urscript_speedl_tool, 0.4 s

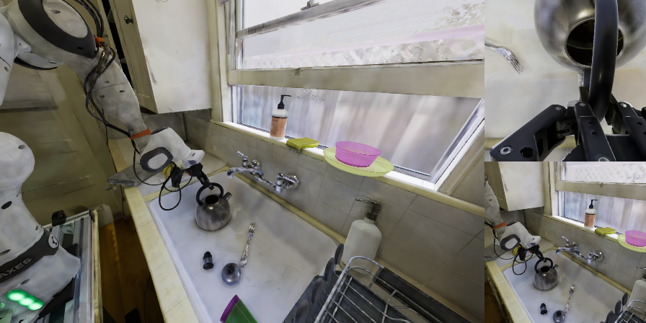R -150 467 623, 48 87 15, -43 9 90, 19. Camera 500, 1 46 89, 100 -1 0

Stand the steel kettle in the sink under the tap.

speedl(in_tool([-0.011, -0.006, -0.021, 0.01, 0.00, 0.02]), a=5)
rq_move(254)
